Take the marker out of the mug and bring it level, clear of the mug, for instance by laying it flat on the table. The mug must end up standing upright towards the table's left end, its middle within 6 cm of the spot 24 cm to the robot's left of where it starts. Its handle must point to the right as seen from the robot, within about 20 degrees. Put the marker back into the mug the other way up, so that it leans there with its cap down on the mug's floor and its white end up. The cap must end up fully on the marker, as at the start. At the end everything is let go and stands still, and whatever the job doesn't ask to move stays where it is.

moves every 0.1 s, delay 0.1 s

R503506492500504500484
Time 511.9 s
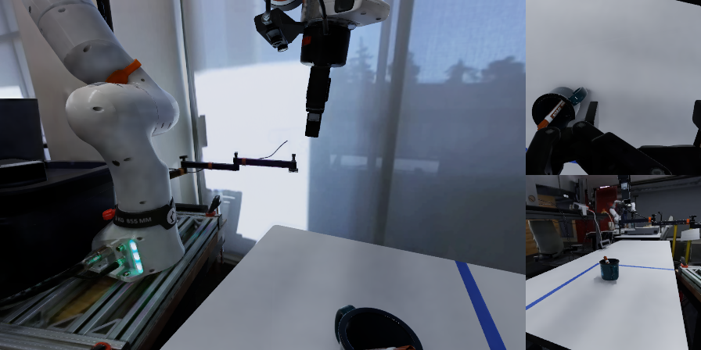C515 R523514368490599502522500598088e413424388

R506512484500507499484
R512524468499515498487
R516534454499521497500
R519542443499526497500
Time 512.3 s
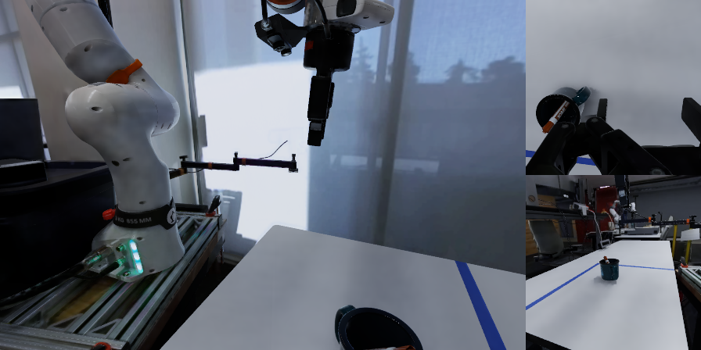C515 R525517364491600503530500595072e416423388

R520546438498528498500
R522548436498528498500
R523548437497529498500
R524547437497529499500
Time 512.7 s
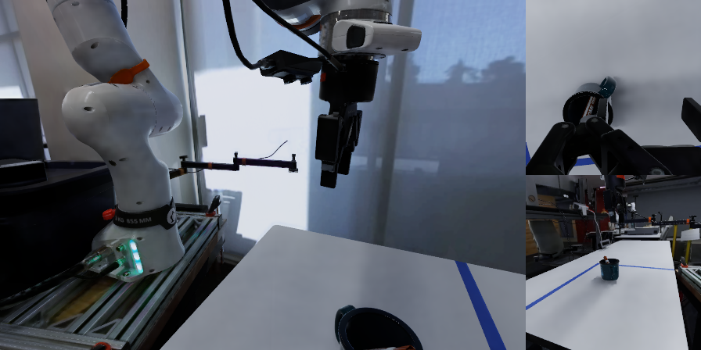C515 R531532345496600504557499582072e429421384

R525545436497529499500
R526542437497528499500
R526541439497527499500
R523533450498522499500
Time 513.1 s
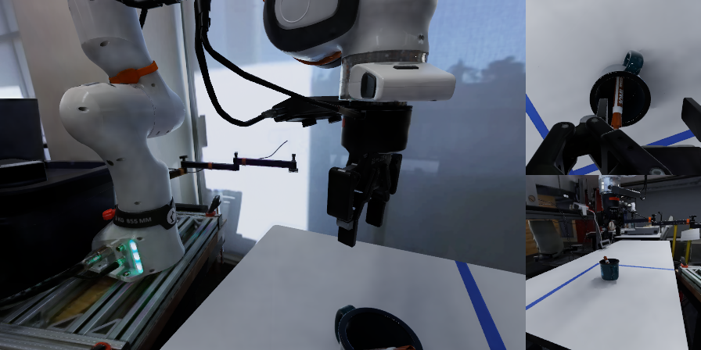C515 R536545328499600501578500563072e444422379

R520526461499518499500
R516515475499511499500
R512506485499507499500
R508500492500504499500
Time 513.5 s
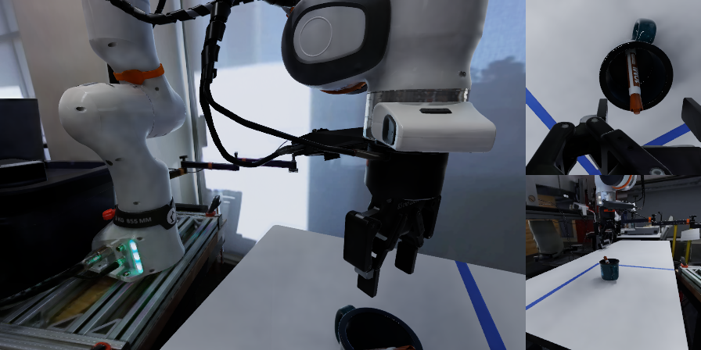C515 R540553319498600500585501552072e454424374

R506497495
R504497496
R504498496
R502498496
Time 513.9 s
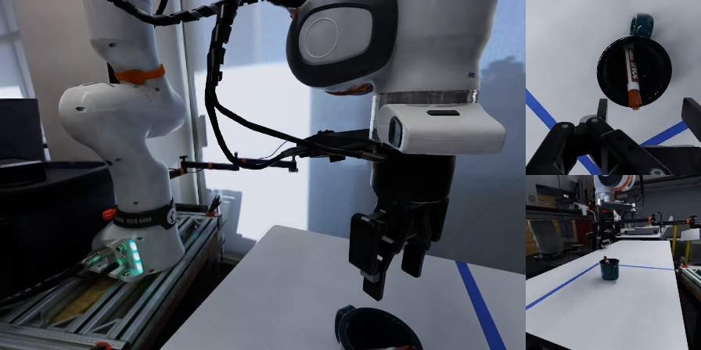C515 R541552319499600501586500551072e455424374

R501499497
hold
hold
hold
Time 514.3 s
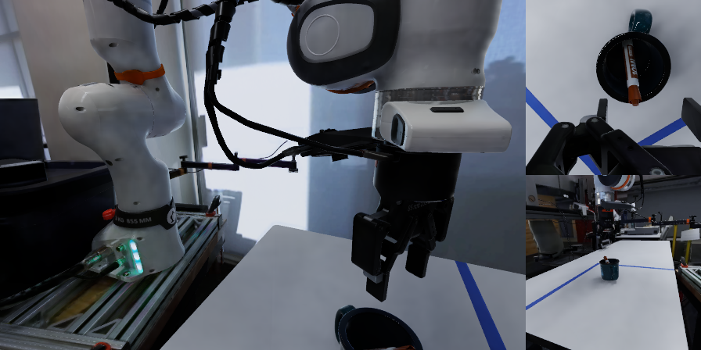C515 R541552318500600501587500550072e455424373

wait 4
R499510502497499499460
R498520503495497497460
R497533505491496495460
R495542509489494494471
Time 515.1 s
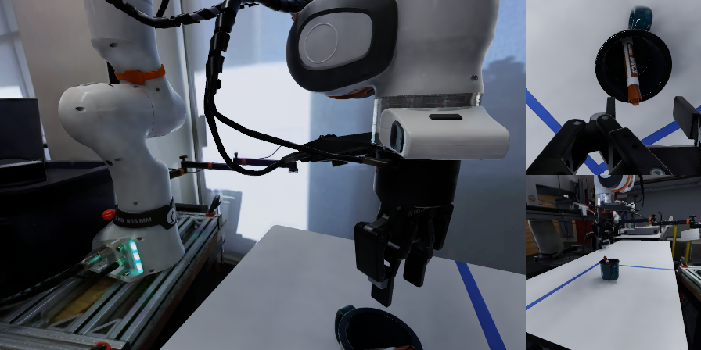C515 R542554317501600499586499550053e456424373

R495548510489494495481
R497550511491495495492
R500548507494496496500
R502546503496497497500
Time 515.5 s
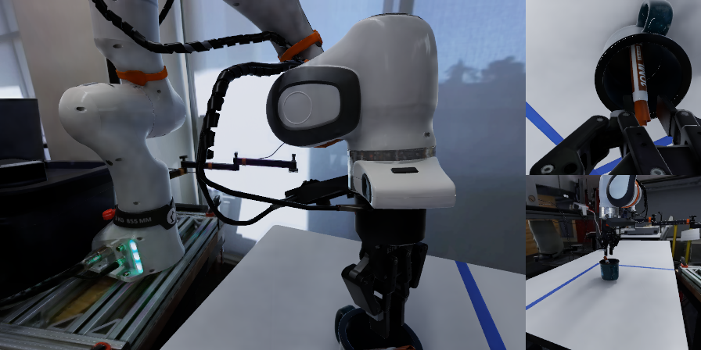C515 R540570318507599489584500554029e463427371

R503537501497498498500
R504529500
R504518501
R505511500
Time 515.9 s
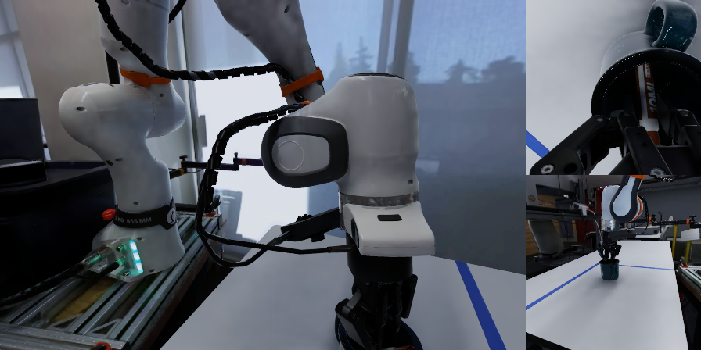C515 R540580318507599488584501554029e470431368

R505505501
R505501501
R504500502
R504499502
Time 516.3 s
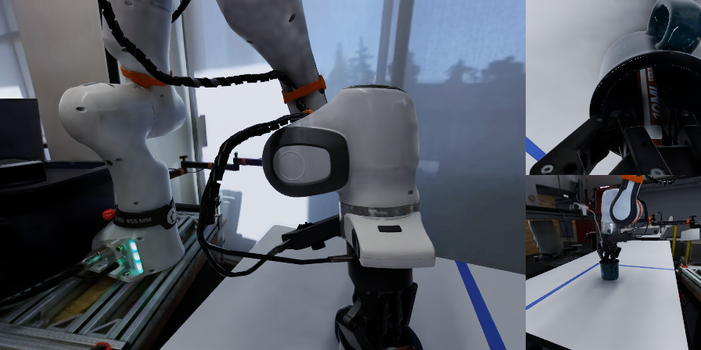C515 R540581318507599487584501554029e472432367

R504499502
R503500502
R502500503499498499471
R501501503500499500471
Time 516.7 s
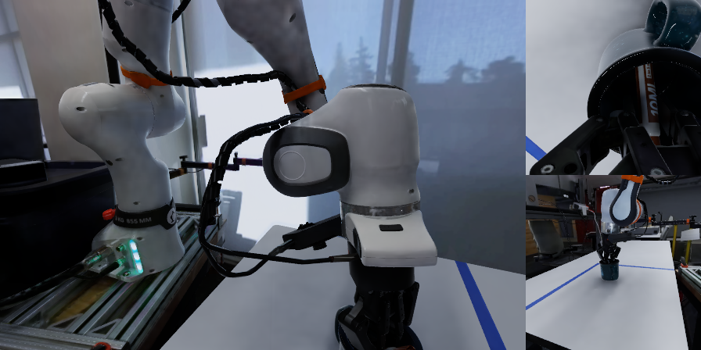C515 R541581318508599487583500555026e472432367

R500501503500499500475
R499501502500500500483
R500487500500500500483
R500473498500500500483
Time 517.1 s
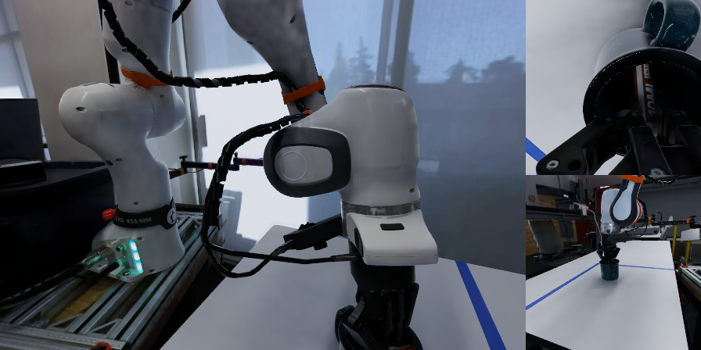C515 R542581318509599487583500556017e471431368

R502447495
R502424493
R500423493
R497430494
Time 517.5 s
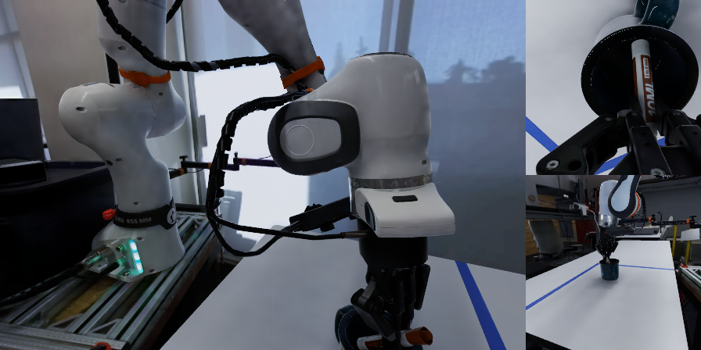C515 R545567316510598486583499556017e465428370

R493454498
R491476500502500503490
R491490500502499503490
R492496500501499503490
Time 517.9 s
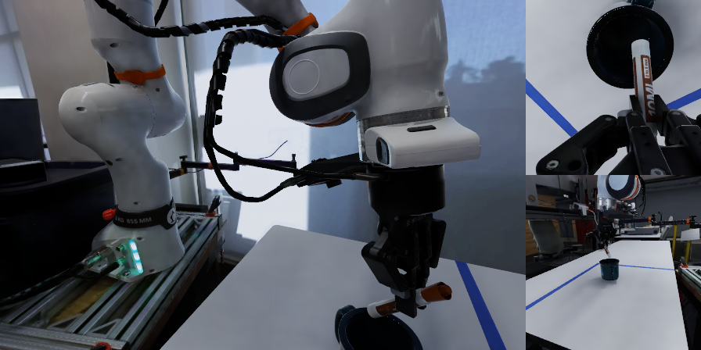C515 R545557315511598486583499555017e456424373

R493497500501499503490
R493497500501499503490
R495496500
R497495499
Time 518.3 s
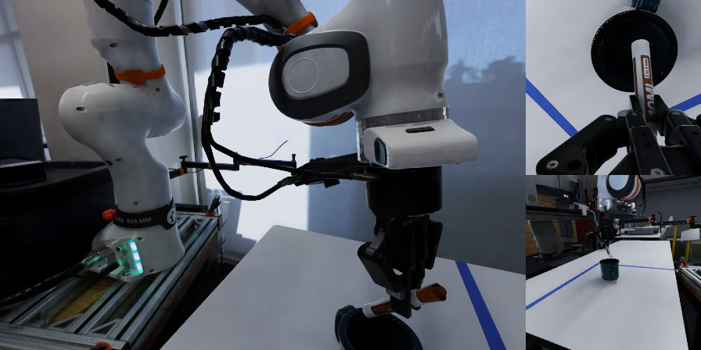C515 R543557315508599487584500555017e456424373

R500495500
R500497500
R501499501
hold
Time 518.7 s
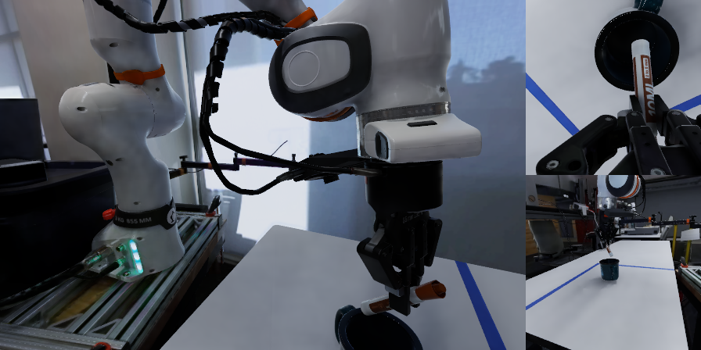C515 R543556315508599487583501556017e455424374

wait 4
R504501503503494501490
R508501505505487503490
R517501511510475508490
R526501514512465511490
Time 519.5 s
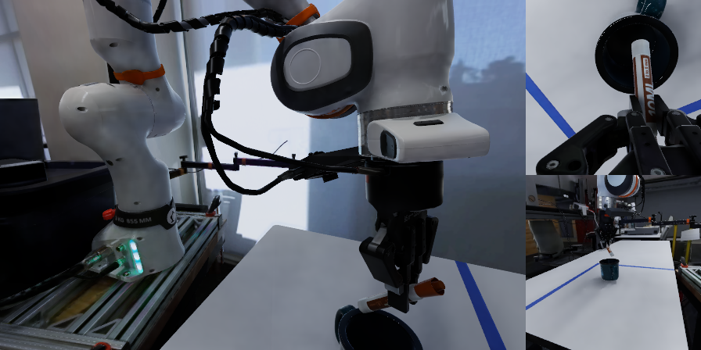C515 R543555317506599491576502565017e456424373

R534503517513458515490
R539505518513455517490
R541508518511454519490
R542510517510453520490
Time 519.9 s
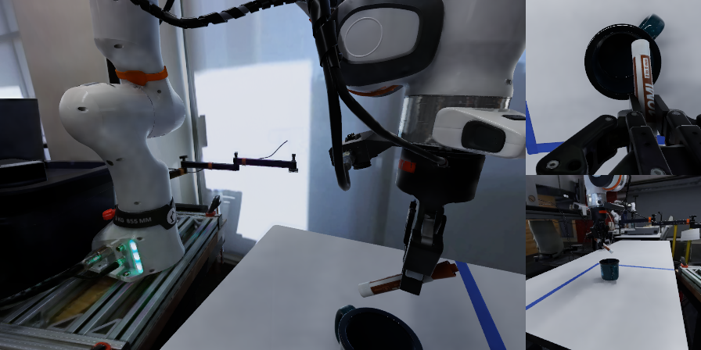C515 R550553323489599502539502592017e465428372

R542512515506452522490
R541513513503452523490
R541519512500452523490
R541524512497453522490
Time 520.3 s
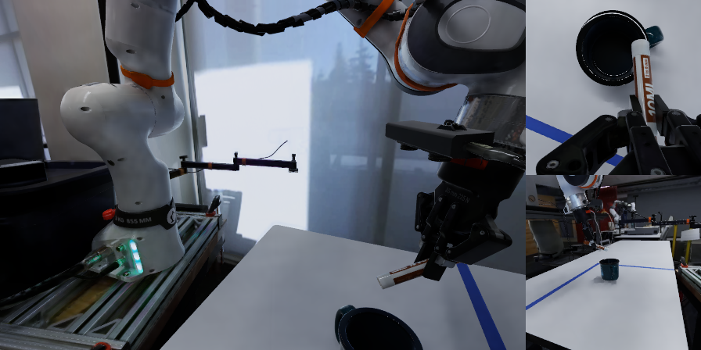C515 R559554329467594495488501599017e479436371

R540534511495454521490
R539542511493456520490
R537552511492458518490
R535559511491461516490
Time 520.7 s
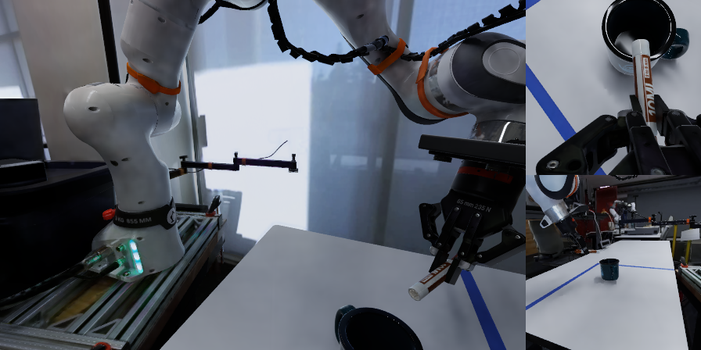C515 R567561333457586472448502586017e492445374

R528561509492469512490
R524561507494477508490
R519560503498485503490
R516558500500491500490
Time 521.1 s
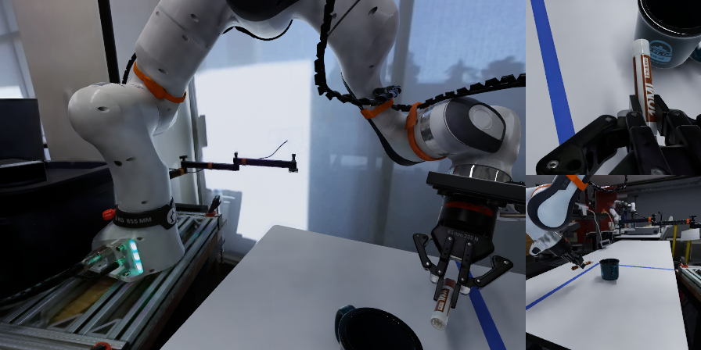C515 R572578337457575449423500564017e503457379

R513550499502495499490
R512542499502498498490
R511533501502499497490
R511526501502499497490
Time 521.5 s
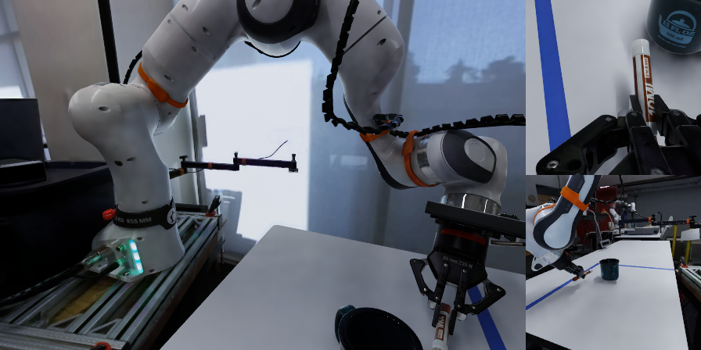C515 R573589336457574448421498562017e507464379

R510520502502499496490
R510516502502499496490
R509514502502499496490
R508514502502500497490
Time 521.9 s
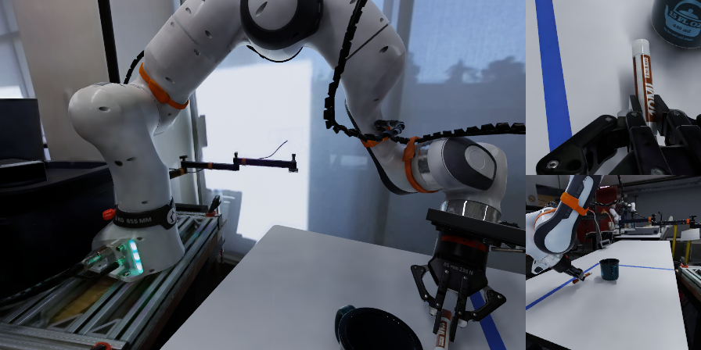C515 R574590336458574447421498561017e508465379

R507514503502500497490
R507514503502500497490
R505513503502500497490
R503510502
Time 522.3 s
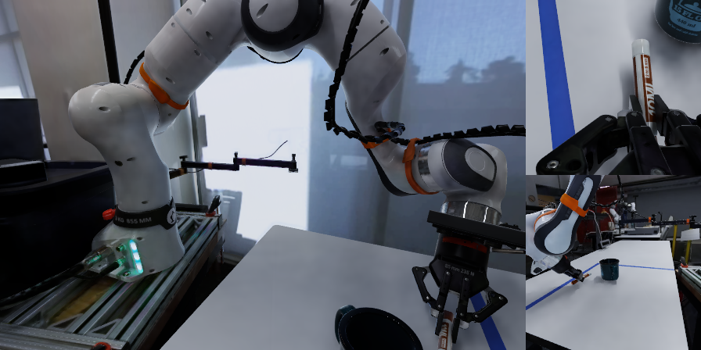C515 R575592336460575448420499560017e508466379

R502505501
hold
hold
R500499502
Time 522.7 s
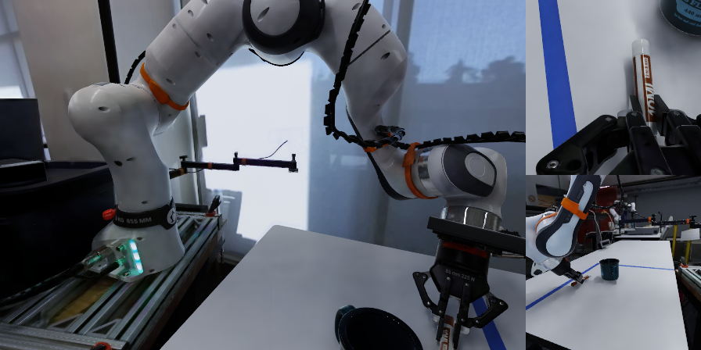C515 R576594336460576448421500561017e509467378

R499500503
R498500502
R498499501
R498499500
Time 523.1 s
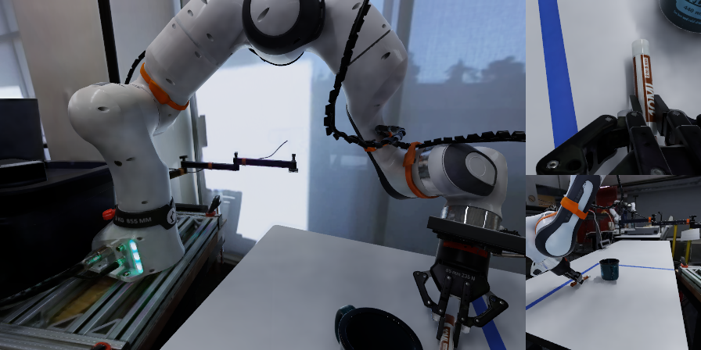C515 R576594337461576449421500561017e508467378

R498499500
R498499500
R498499500
R498499501
R498499501500500501519
R498498501500500501519
R500487502500500501519
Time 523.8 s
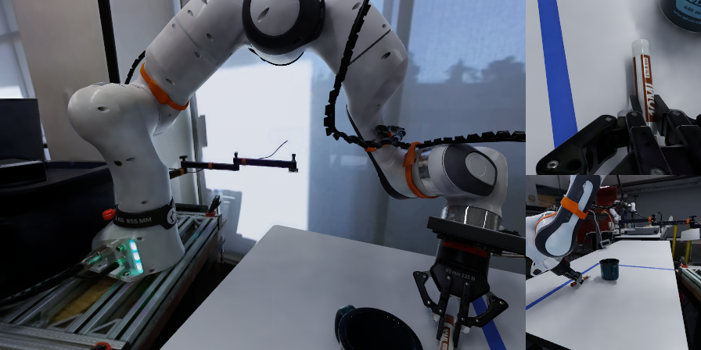C515 R576594337461576449421500561026e508467378

R501475504500500501510
R498465505502507499509
R493459504504513497508
R484460501508525493506
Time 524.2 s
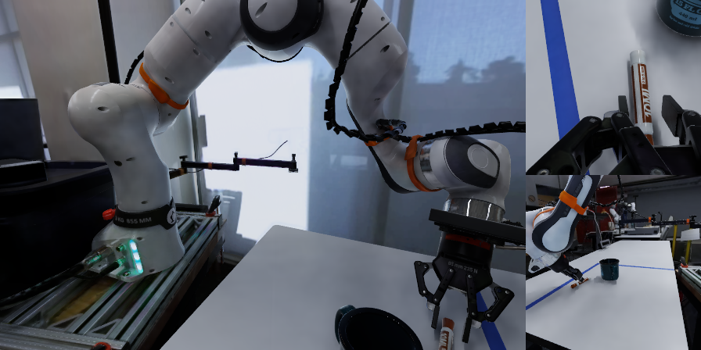C515 R577588337460577451424501565045e506463377

R475464497510534490500
R468468494511541486500
R464470494511544485500
R464470496508545482500
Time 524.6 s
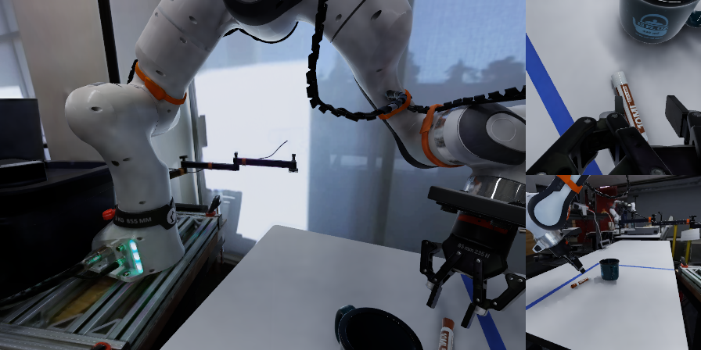C515 R571578334456586476453500588045e500455372

R466471499506545480500
R467471501503545479500
R465470501501545479500
R464469499498545479500
